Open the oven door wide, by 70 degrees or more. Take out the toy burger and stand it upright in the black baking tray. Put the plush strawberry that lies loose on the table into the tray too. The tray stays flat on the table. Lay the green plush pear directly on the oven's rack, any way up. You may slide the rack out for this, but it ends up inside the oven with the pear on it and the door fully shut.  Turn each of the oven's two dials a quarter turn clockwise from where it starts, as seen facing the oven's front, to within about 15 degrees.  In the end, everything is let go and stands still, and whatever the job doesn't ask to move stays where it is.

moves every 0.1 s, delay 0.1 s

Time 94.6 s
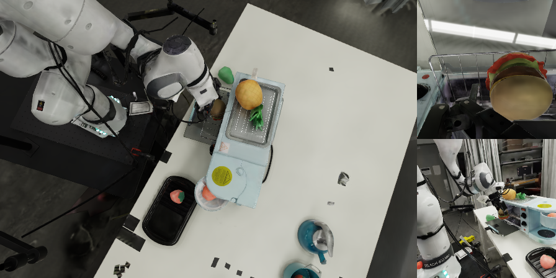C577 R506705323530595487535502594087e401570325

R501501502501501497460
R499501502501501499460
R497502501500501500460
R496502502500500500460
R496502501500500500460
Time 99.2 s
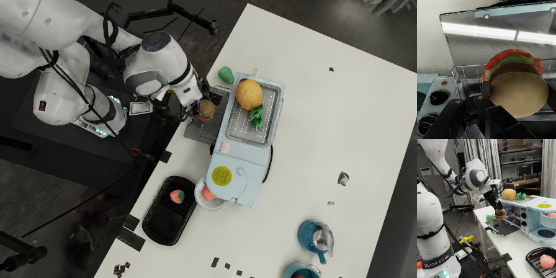C577 R496700319531594486540500592066e384571327

R456508424500527499490
R452507421499528498490
R452506421499529497490
R453506422499529497490
R457506423499529497490
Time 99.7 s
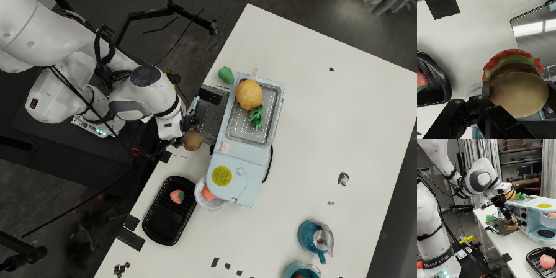C577 R482704290523595478567501574066e383571330

R460507423499529497490
R467509422499529497490
R472512420499529498490
R479514418500529499490
R484515416500529499490
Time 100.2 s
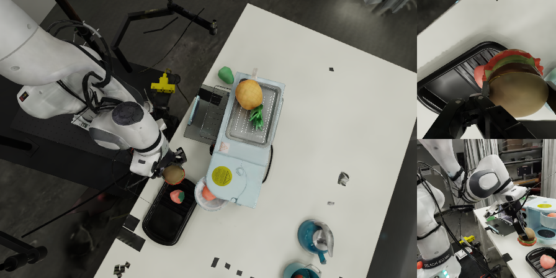C577 R466705259515594469589501545066e389571330

R488516415501528499490
R489517415501528498490
R492522422501526499490
R492525430501524499490
R496529451501517500490
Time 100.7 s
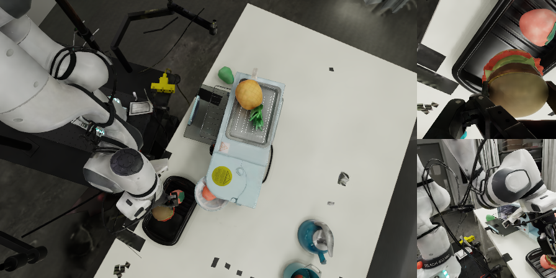C577 R459709228504594465599500512066e402571313

R499530468501512500490
R501522483501507501490
R502513492500504501490
R502505496
hold
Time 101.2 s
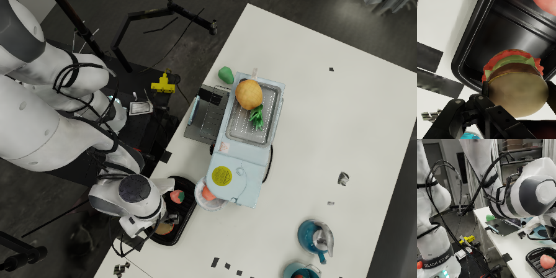C577 R458718218501594467600499500066e407575298

R499498500
R498498501
R498499501
R499498501
R499498501
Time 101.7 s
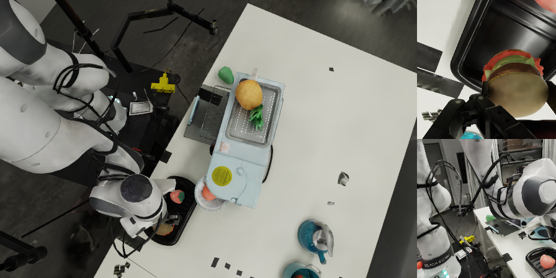C577 R458718218500594466600500499066e407575297

R500498501
R500498501
R500498501
R500498501
R500503501
R500508500
R500516500
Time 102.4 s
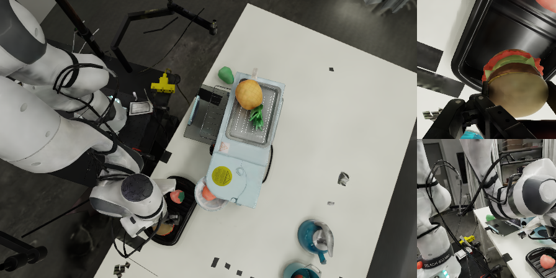C577 R458718218499594465600500499066e407575297

R500523499
R501528498
R503530497
R505526497502500498490
R507522498503500497490
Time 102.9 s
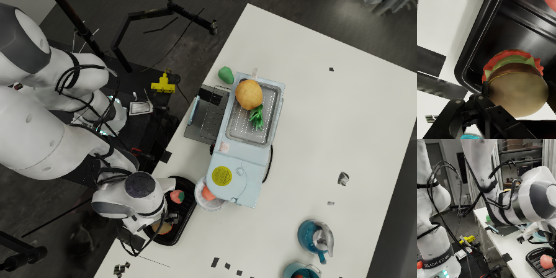C577 R456723218497593464600502498066e409577294

R508516499503499497490
R508512499502499497490
R507509500502499497490
R506508501502499497490
R506508501502499497520
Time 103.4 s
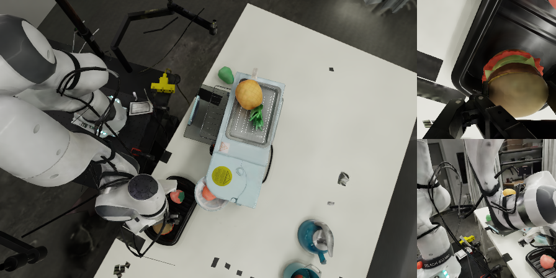C577 R457725217496593464600503498066e410579291

R506508501502499497520
R505507501502499497520
R503506500501499498514
R502504500
hold
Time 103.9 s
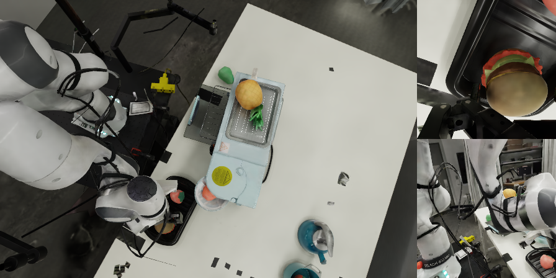C577 R458727217499594466600500498086e411579289

hold
hold
hold
hold
R499499501
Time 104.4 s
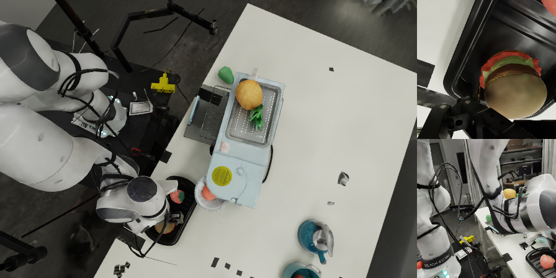C577 R458728217500594466600500499086e411580289

R499499501
R499498500
R499498500
R499498500
R499498500
R499498500
R499498500
R499498500
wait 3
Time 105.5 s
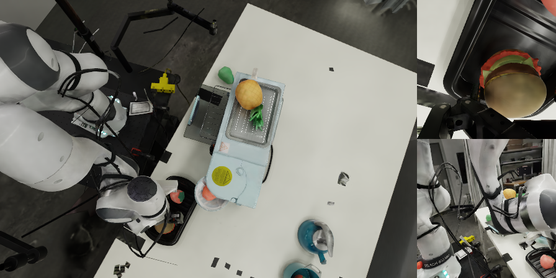C577 R458727217500594465600500499086e411580289

R498500501
R498501502
R498501502
R498491505
R499481508
R499467517
R500456527501497501500
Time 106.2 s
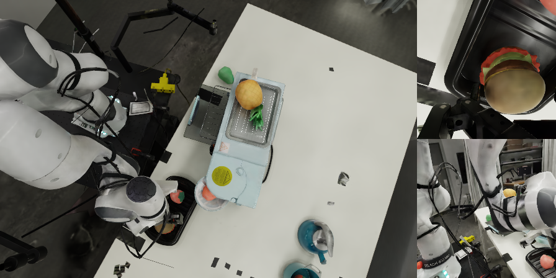C577 R459725217500594466600499498086e410578292

R499453546501494502500
R497454562502491503500
R496460578502488503500
R497464589503486503500
R499468594503485503500
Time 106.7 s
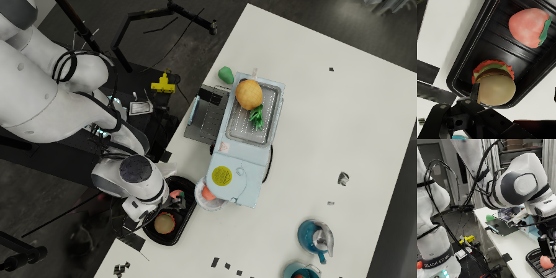C577 R462711234504595469600498505086e402572312

R501471595503484503500
R506477594502485502500
R510483592501486502500
R516491591500488501500
R520496590500489501500
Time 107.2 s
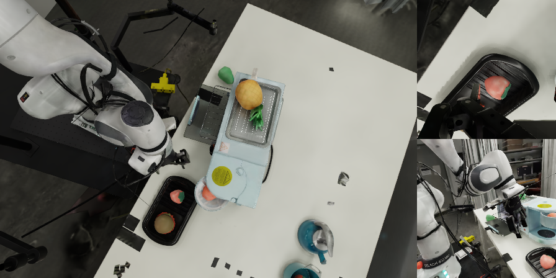C577 R467704268507596475597499523086e385571334

R524499589500491501500
R526501589500492501500
R528502588500493501500
R529503589500493502500
R532502589500493502500
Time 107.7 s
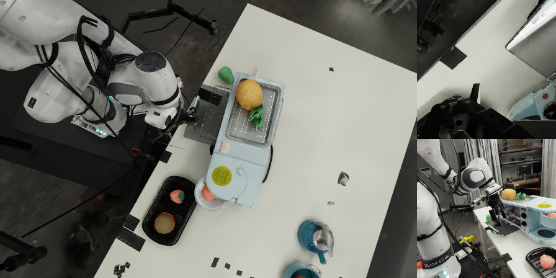C577 R476704302511596476593498536086e377573339

R535503592501493503500
R537506594502493503500
R538508596503493504500
R541513594503493504500
R544516591503493505500
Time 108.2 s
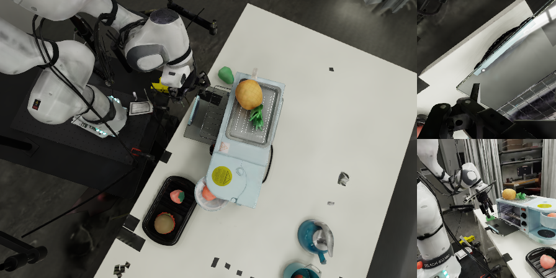C577 R487703333515596476588498547086e383572339

R549522583503494505500
R555527577503495505500
R560531572504496504500
R562534571505497504500
R557532564506499504500
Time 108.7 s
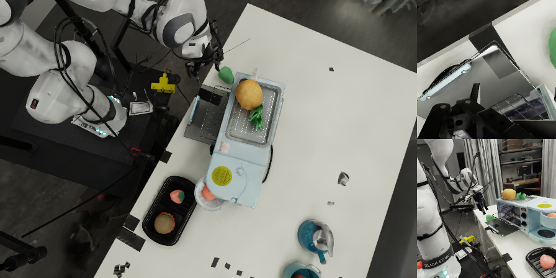C577 R501708360518595475582500557086e408572334

R550530557506500505500
R536523541504501504500
R524515526503501503500
R515509515
R500500500500500500500
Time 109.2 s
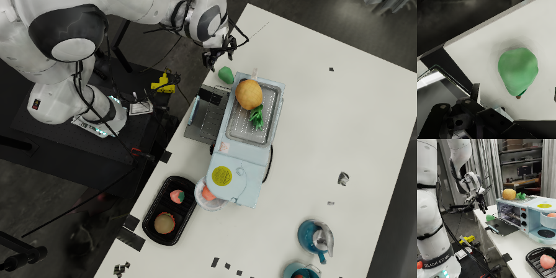C577 R513715374515597481581499559086e432580326

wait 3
R503506501
R506512502
R509522503
R512533503
R500500500500500500500
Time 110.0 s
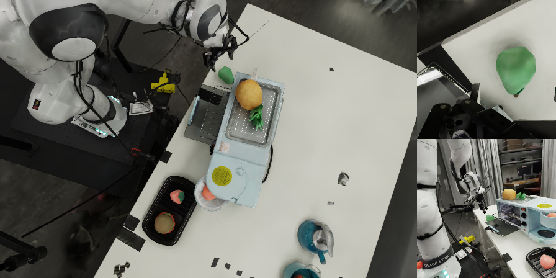C577 R514715374516597480580499560086e432580326

R500500500
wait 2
R502500501
R502500502
R503499501504501500500
R504499500507502501500
R505498500513504501500
R505498499518505502500
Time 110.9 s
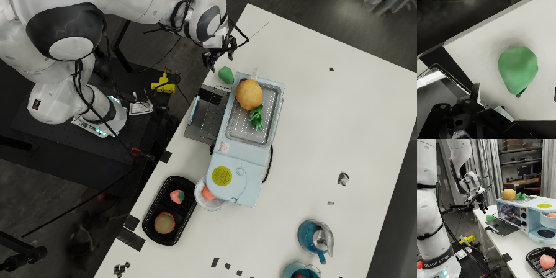C577 R513715374515597482581498559086e431579326

R504498497521505502500
R503498496521505502500
R503500496520505501500
R503502497519505501500
R502502500515504500500
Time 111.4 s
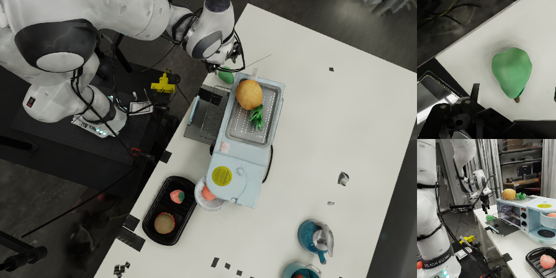C577 R516715372511599505585488551086e431579320

R502503502514503501500
R502504505514503501500
R502503507512502501500
R503502508509501500500
R502501509506500499500
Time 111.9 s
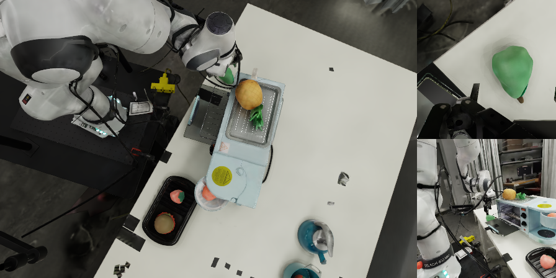C577 R516716369510598517588484545086e431579315

R502499510505499499500
R501499509504499499500
R502499508504500499500
R502499505503500500500
R501500503
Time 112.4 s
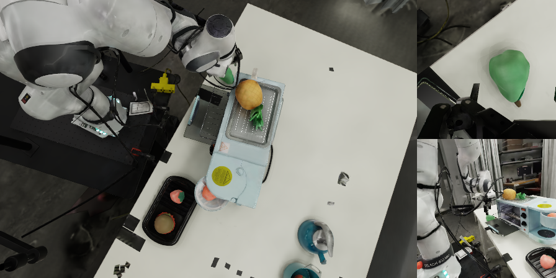C577 R516716371511597520588481544086e432580314

hold
hold
hold
hold
hold
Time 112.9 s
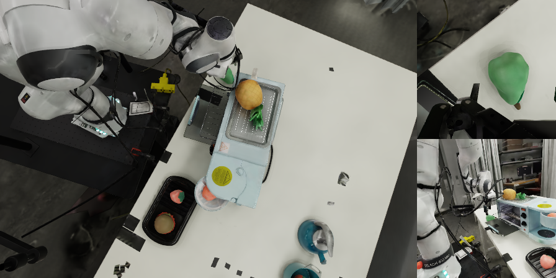C577 R516716372510597521588481544086e433581313

hold
R502507502
R502515504
R503527508
R504536511
R505539512
R506538512
R507530509
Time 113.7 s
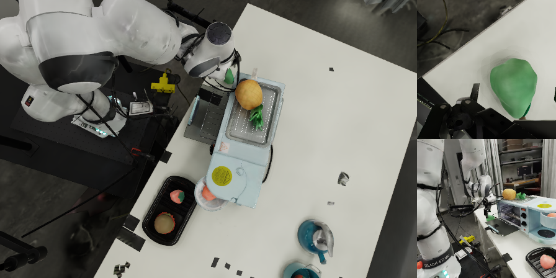C577 R516725374510597522587481545086e439584313

R507522506
R506513503
R506507501
R505504500499502499460
R504503500499502499460
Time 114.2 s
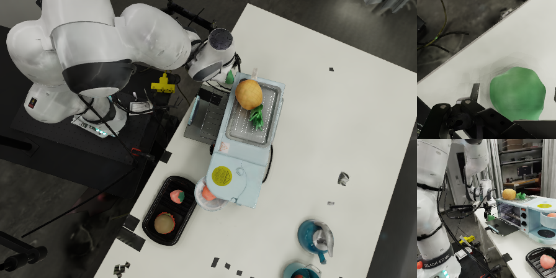C577 R517731376509597523587481545085e445589314

R503503500498502499460
R502503499498502499460
R502503500499501499460
R501502500499501500460
R500501500500501500460
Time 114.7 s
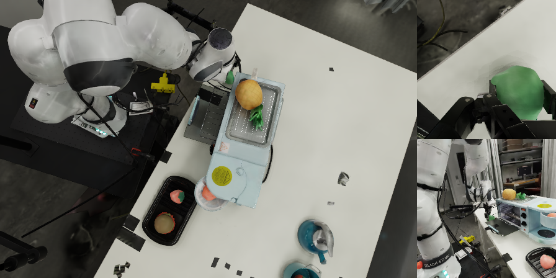C577 R518732376511597522587480544052e445589315

R500501500500500500460
R500501499500500500460
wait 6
R499494500
R498488500
R495474501
R492461500
R487448498
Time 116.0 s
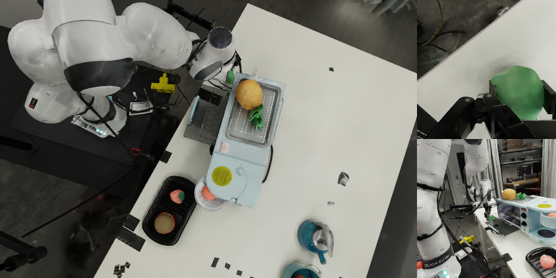C577 R519730377511597523588479543051e444588314

R481441493497499501490
R476445489495498501490
R474454486494498501490
R476472485493497501490
R480487484493497501490
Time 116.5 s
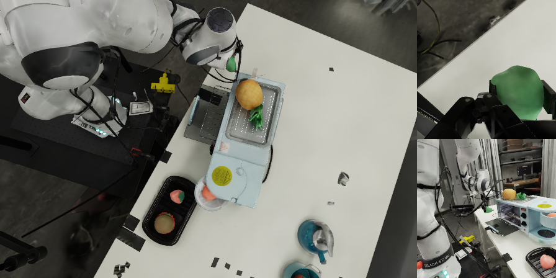C577 R518711380512596527588477541051e432580314

R483497486494497501490
R486501488496498502490
R488501490497498502490
R491500492497498501490
R495499495
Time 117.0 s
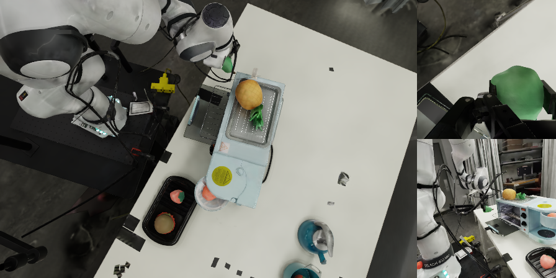C577 R514709377511597523588480543051e426577317

R497498498
hold
hold
hold
R502500501
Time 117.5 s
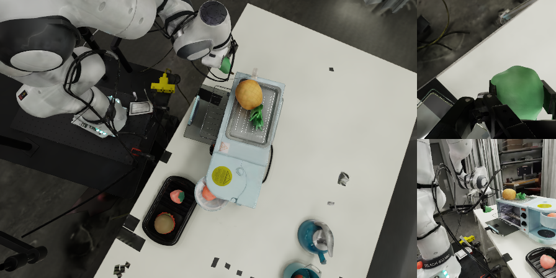C577 R512709376511597521587481545051e423576319

R501501502
R501501502
R501501502
R501501502
R501501502
R501501502
R497498495497496502490
R494496487493491503490
R489490474486484505490
R486484464480479506490
R485482453478477502490
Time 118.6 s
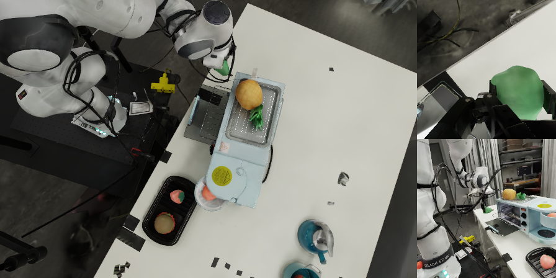C577 R509709373504599516583488554051e421575321

R485482445479476497490
R485487435485478488490
R484491424489480481490
R486494415493482474490
R488493412496482470490
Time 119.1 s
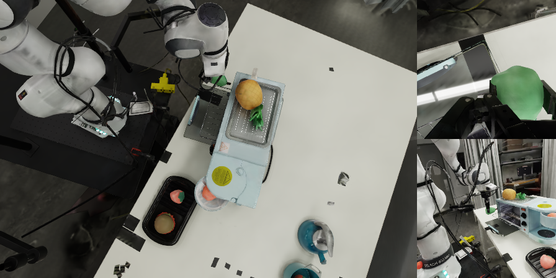C577 R505706355506600507565491576051e408572335

R492494419498484472490
R496496427500485475490
R505499442500488481490
R514501454499491486490
R520505468499494491490
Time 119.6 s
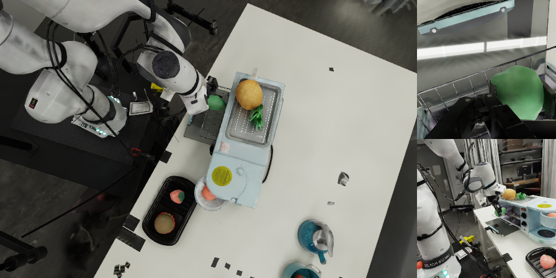C577 R503705329534593512545472585051e398571333

R523507478498496495490
R522507488498498497490
R519507493498499498490
R513505497
R510503498
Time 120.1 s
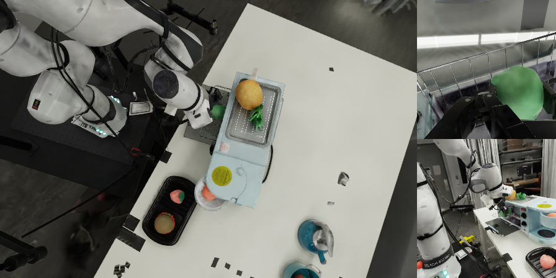C577 R508707321538592514540470587051e404571328

R508500498
R507499497
R506499497498500498529
R506499497498500498529
R505500498499500498529
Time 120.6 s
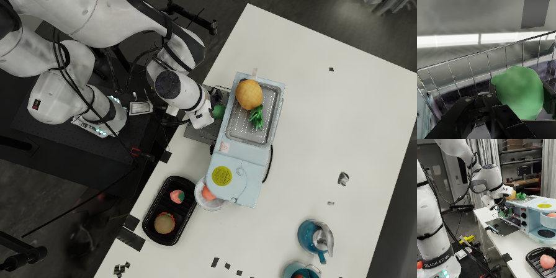C577 R509707321538591513540471587055e406571327

R504500499499500499522
R502500499500500500512
hold
hold
hold
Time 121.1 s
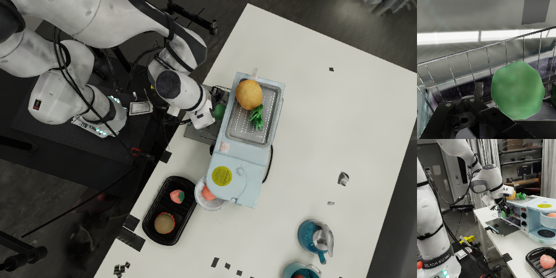C577 R510707321539591513540471587080e407571327

hold
hold
hold
hold
hold
hold
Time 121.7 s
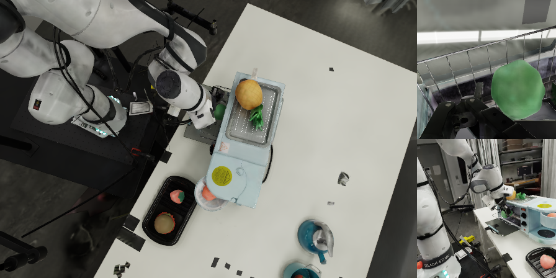C577 R510707321539591513539471588080e407571327

hold
hold
hold
hold
hold
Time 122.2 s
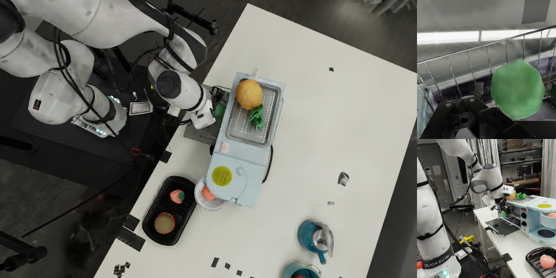C577 R510707321539591513539471587080e407571327

hold
hold
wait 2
R495492498
R492483497
R482477499502497498500
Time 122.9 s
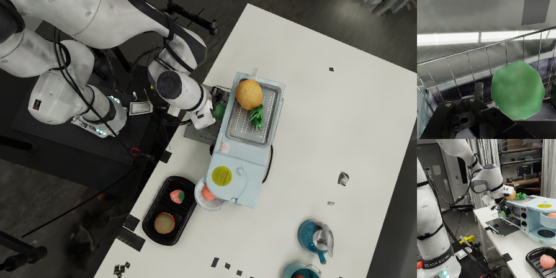C577 R510707321538591513540471587080e406571327

R473473501504495497500
R461482507510488495500
R453491513514482492500
R454505517516480490460
R458515518515481488460
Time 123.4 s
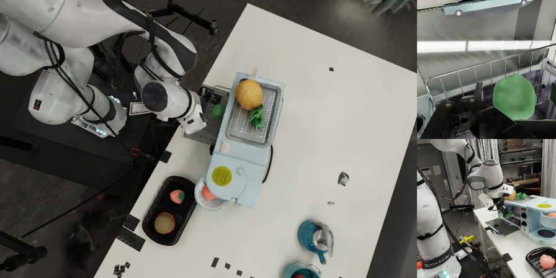C577 R499703322538589527530461587078e395570328

R473524515510487487460
R486531511505492487460
R501532506501497489460
R509534502499499492460
R514529499498499495463
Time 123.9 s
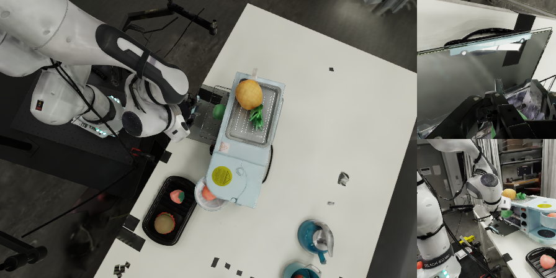C577 R490711326545578542514447584033e395570325

R518523496498499497472
R517516496498499498482
R514511497498500499492
R510507498
R508505498
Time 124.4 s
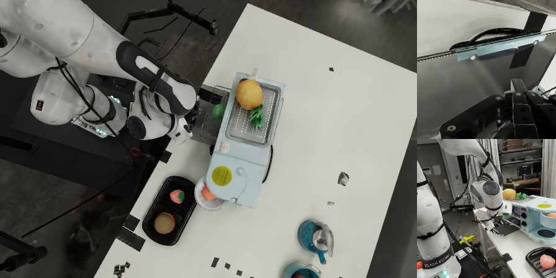C577 R492717326547577543512446584000e405571322

R506504498
R506504498
R504505498
R503505498
R501504497
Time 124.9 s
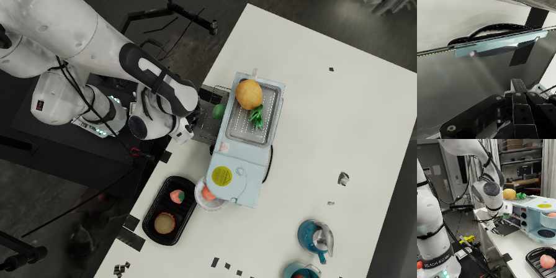C577 R494717326548577543512446584000e407571322

R500502497
R500501498
hold
hold
hold
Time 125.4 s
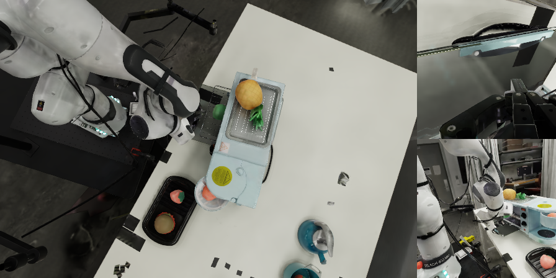C577 R494718325547578541512448585000e408571322

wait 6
R504498499500500499500
R508497497499501498500
R518497494498504494500
R527498491497506491500
R534501490496508488500
R540502488495509486500
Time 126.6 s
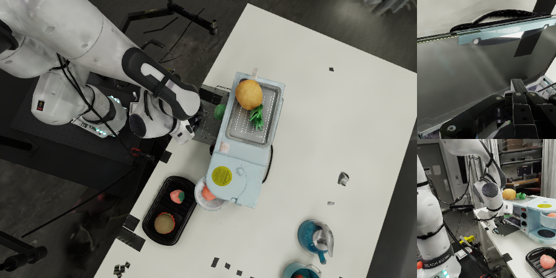C577 R498717324554575538513449585000e409572321

R534502490496507490500
R534502490497505491500
R533501491498504492500
R533499491498504492500
R528499493499503493500
